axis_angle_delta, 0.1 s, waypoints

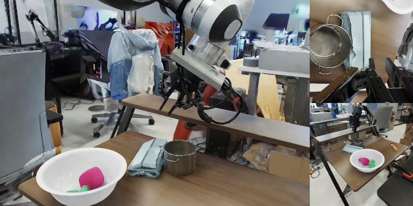R 720 130 174, -21 46 -86, -34 79 50, 23. Camera 131 -270 425, 76 57 -31, 60 -80 0

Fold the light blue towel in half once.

position: 0.2 0.0 0.0; rotation: 0.68 -0.37 0.64 0.6; gripper: 2.3
